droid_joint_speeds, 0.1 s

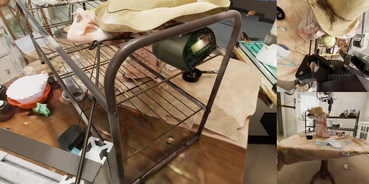R joints 31 40 -30 -57 38 108 42, 774 249 381, 22 35 -91, 60 68 41, 82. Camera 661 892 496, 4 -76 -64, -100 -6 0

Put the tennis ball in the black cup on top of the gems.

[0.04, -0.02, -0.04, -0.05, 0.01, 0.03, 0.00, 0.02]
